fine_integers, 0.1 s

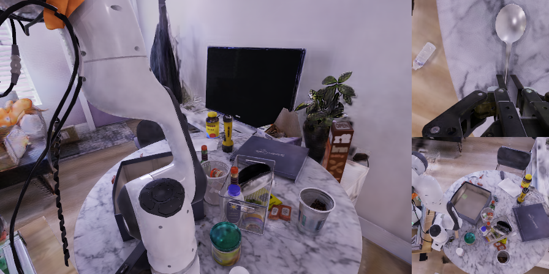R 269 -227 15, 0 0 -100, 96 29 0, 13. Camera 140 -434 571, 67 59 -45, 65 -76 -4
26872,-22746,1535,18714,25225,-42,1261

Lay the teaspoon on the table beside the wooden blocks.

26804,-22556,6238,18732,25228,-16,5026
